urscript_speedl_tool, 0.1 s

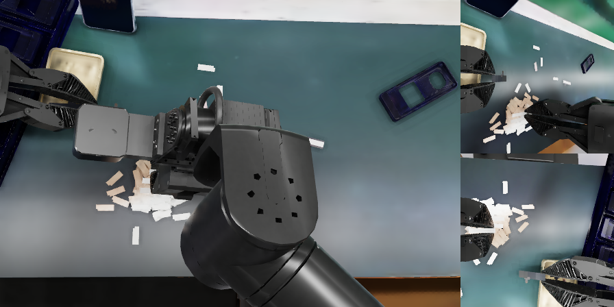R -49 808 126, -31 95 2, 5 -1 100, 5. L -136 796 202, 77 64 -4, -5 0 -100, 9. Camera 850, 5 98 18, 100 -5 0

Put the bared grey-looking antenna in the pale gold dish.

speedl(in_tool([0.000, -0.003, 0.019, 0.04, -0.12, 0.00]), a=5) # right
rq_move(255) # right
speedl(in_tool([-0.033, -0.039, -0.036, 0.00, 0.00, 0.00]), a=5) # left
rq_move(246) # left
